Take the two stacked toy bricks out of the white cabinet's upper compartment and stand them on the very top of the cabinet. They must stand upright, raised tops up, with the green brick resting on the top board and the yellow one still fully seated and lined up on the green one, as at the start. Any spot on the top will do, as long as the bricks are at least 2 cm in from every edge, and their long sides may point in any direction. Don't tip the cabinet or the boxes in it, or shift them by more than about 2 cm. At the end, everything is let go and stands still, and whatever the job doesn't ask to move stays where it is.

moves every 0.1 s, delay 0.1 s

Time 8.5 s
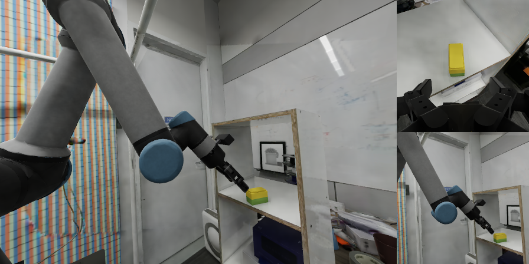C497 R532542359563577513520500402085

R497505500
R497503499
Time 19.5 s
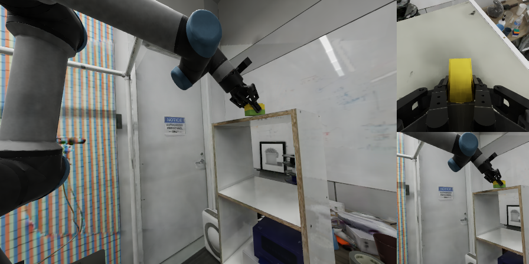C497 R553477368562577515523500403030

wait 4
R500502500
R500503500
R500503500
R500504500
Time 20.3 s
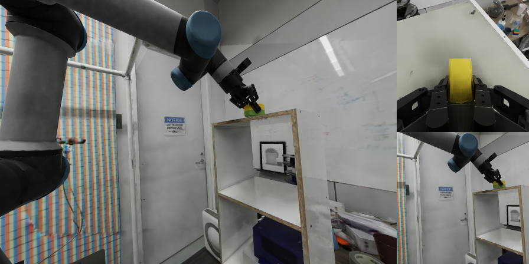C497 R553477368562577515523500403030

R500504500
R500505500
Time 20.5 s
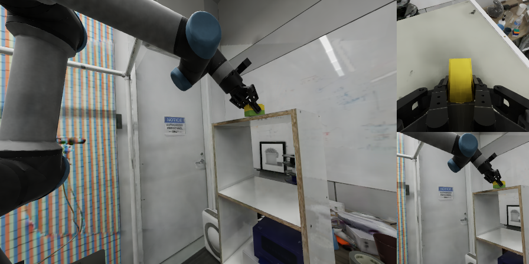C497 R553478368563577515523500403030

R500505500
R500505500
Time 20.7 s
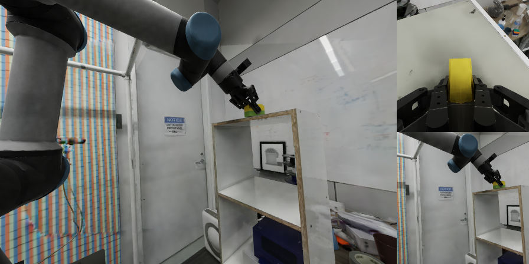C497 R553478368563577515523500403030

R501505500
R501505500
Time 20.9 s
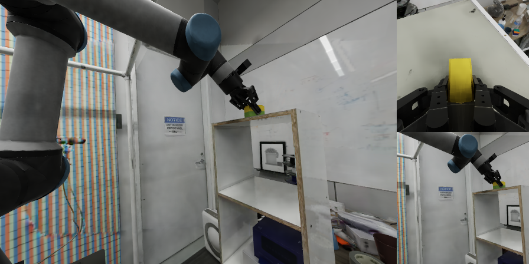C497 R553478368563577515523500403030

R500505500
R500505500
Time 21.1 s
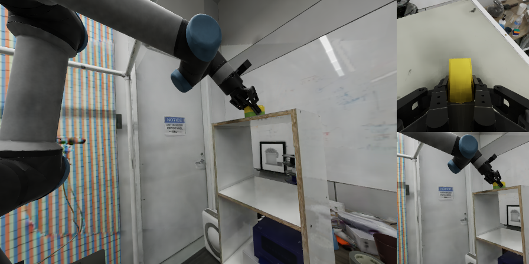C497 R553479368563577515523500403030

R500504500
R501503500
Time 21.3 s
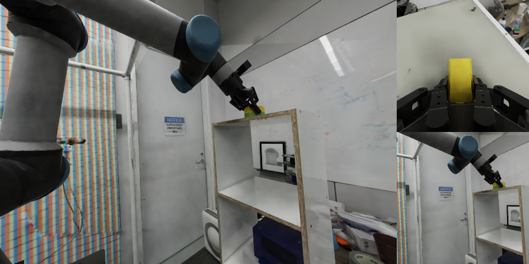C497 R553479368563577515523500403030

R500503500
R500502500
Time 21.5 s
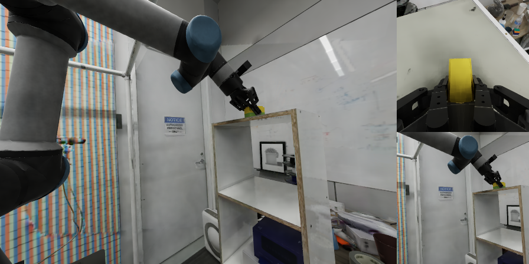C497 R553480368562577515523500403030

hold
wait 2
R500502500500500500540
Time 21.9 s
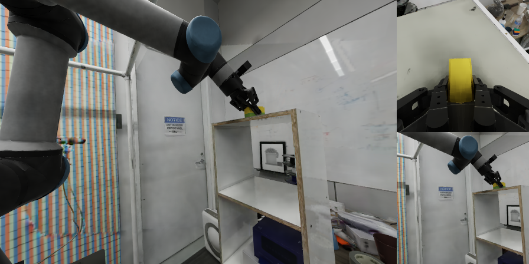C497 R553480368563577515523500403030

R500502500500500500540
R496497499500500500540
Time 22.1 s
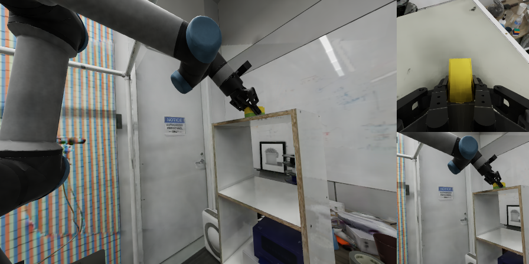C497 R553480368563576515523500403037

R493492498499500500540
R490487498500500500536
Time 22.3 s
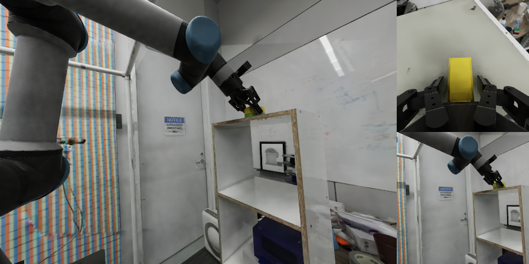C497 R552479368562577515523500403062

R490486498500500500524
R489485498500500500511
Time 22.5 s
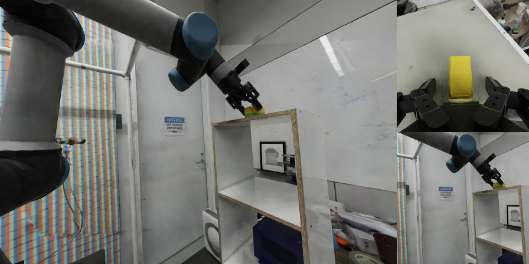C497 R550477368562577515523500403084

R492489498
R492488498
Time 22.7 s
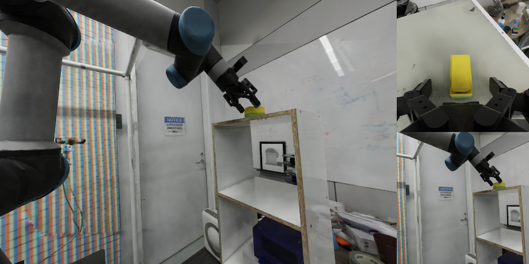C497 R549475367562577514522500403085

R492487498
R490484497
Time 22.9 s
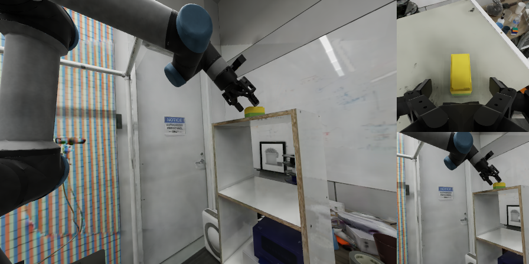C497 R547473367562577514522500403085

R489484497
R489484497
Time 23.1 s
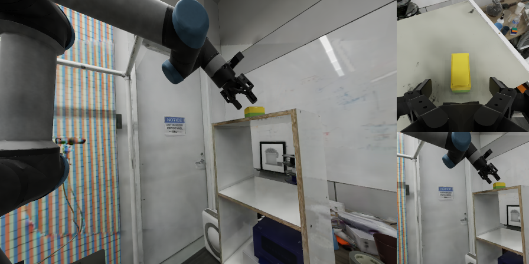C497 R546471367562577514522500403085

R492488498
R496493499
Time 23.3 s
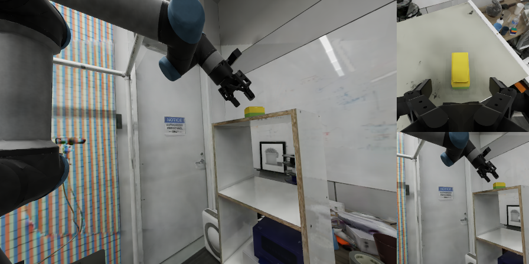C497 R544469366562577514522500403085

R499497500
R500497500
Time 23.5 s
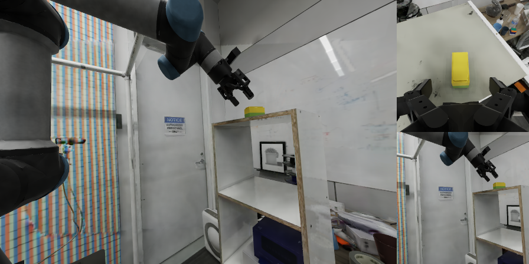C497 R544469366562577514522500403085

R500497500
R500498500
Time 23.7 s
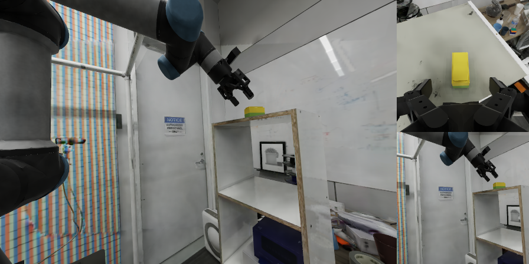C497 R544469366562577514523500403085

hold
hold
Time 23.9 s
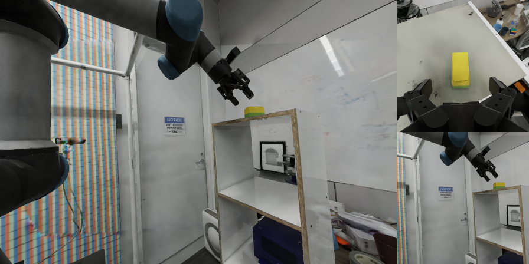C497 R544468366562577514522500403085

hold
hold
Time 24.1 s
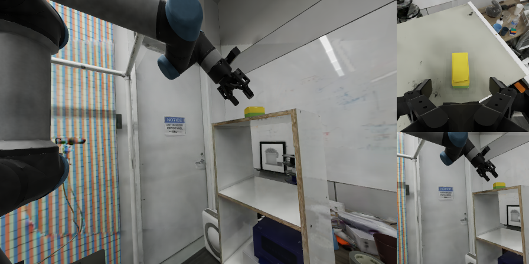C497 R544468366562577514522500403085

hold
hold
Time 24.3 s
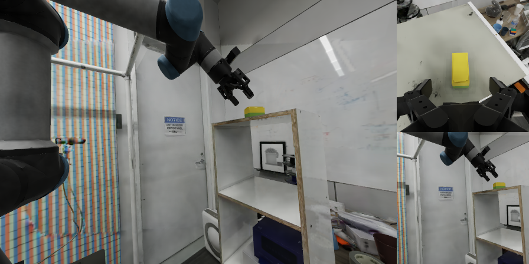C497 R544468366562577514522500403085

hold
hold
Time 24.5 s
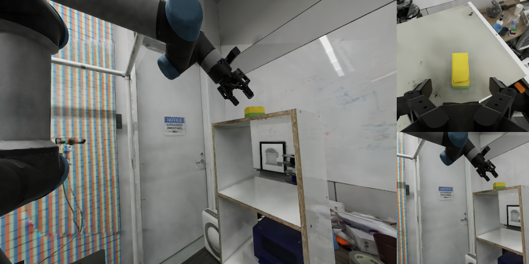C497 R544468366562577514522500403085

done
